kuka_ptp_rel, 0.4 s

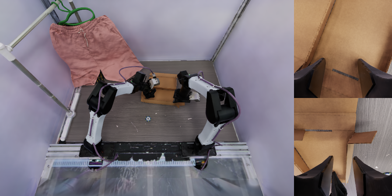R joints 12 104 69 -54 0 110, 325 -197 54, 4 1 -100, -99 13 -4, 31. L joints -32 127 82 -1 32 30, 405 -43 21, 20 -77 -61, -97 -25 0, 55. Camera -116 -7 855, 49 1 -87, -1 -100 -1

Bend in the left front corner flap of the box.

R: PTP_REL {A1 0.15, A2 1.12, A3 -1.05, A4 1.07, A5 0.19, A6 0.22}
R: GRIP(32.0)
L: PTP_REL {A1 0.16, A2 0.06, A3 -0.13, A4 0.32, A5 0.53, A6 0.13}
L: GRIP(54.8)
